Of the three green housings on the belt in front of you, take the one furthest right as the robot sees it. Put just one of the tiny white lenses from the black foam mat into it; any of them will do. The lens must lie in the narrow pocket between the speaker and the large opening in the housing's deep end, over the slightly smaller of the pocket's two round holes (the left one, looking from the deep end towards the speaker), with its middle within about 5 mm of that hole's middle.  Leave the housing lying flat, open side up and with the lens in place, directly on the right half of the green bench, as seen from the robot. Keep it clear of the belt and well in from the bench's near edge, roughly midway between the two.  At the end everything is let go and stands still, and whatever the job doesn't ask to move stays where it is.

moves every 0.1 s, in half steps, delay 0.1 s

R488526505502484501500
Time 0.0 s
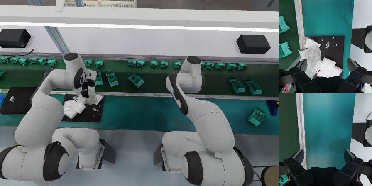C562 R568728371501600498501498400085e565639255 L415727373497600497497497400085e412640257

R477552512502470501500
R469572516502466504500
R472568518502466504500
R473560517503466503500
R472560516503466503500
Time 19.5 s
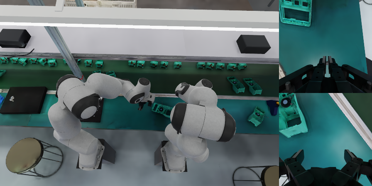C562 R596773370493600504568502574085e557633292 L508781364495599488472487405005e437642321

R540498502497508497500 L565504499497506503495
R539498503497510497500 L567504498497506503495
R537500499497510497500 L568504499497506500495
R537502499497508497500 L565508499
R538500501498508499500 L565510499499504502495
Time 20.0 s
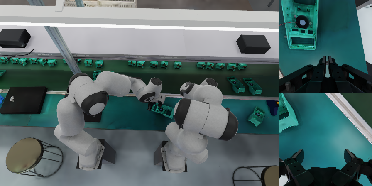C562 R605772370496600503574501567085e560633295 L525781362494599486467484407005e445648328

R540498502498510499500 L567510501499506502495
R540500502497510497500 L567510501499506502495
R538500501497508497500 L563512502499506502495
R536500501497508497500 L560514503
R530500499498506499500 L551512504500504503495
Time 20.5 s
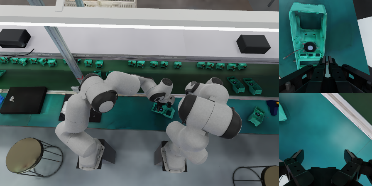C562 R615771371498600502580500560085e564633297 L543783362493598484462482409005e453656333

R524502499498504499500 L539510503
R513502500 L520506504
R512502502498504499500 L516508506500502500495
R513502500 L516510503
R516502500 L522510502
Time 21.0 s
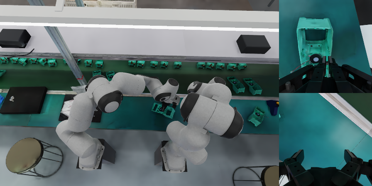C562 R619771371500600501582500557085e566633298 L549785362492598483460482410005e458662335

R513502500500502500500 L518508500
R510500500 L513506503
R510502500498502499500 L512506505502502501495
R513502500 L513508503
R510502500499502502500 L514508501
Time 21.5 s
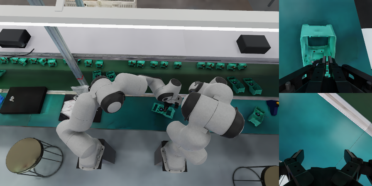C562 R621771371500600501583499556085e567633299 L553786362492598483460482410005e460664335

R506502499 L509506502
L502506504
L499504504
L499504502
L499504502
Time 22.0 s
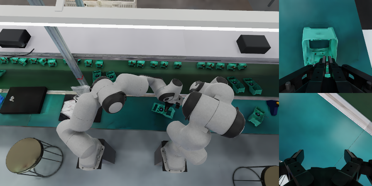C562 R622771370500600500583500555085e568633299 L555786362492598484460482410005e461666336

L499504502
L499504502
hold
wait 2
L507512501
L513524503
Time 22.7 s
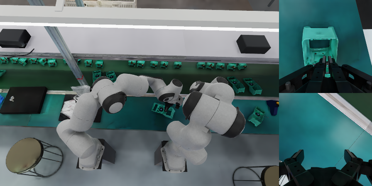C562 R622771370499600500583500555085e568633299 L555787362491598484460482410005e462667336

L512534502
L504530501
L499518502
L500512500
L500508500
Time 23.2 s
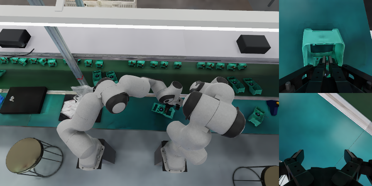C562 R622771371499600500583500555085e568633299 L556794362491598484460482410005e465670337

L500510500
L500512500
L500516500
L503514500
L502508501
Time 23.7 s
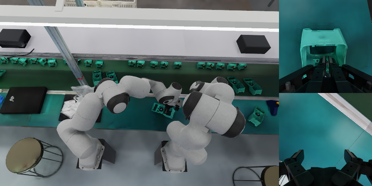C562 R622771371499600500583500555085e568633299 L556797362491598484460482410005e465672337

hold
hold
hold
hold
L500500500500500500514
L500500500500500500505
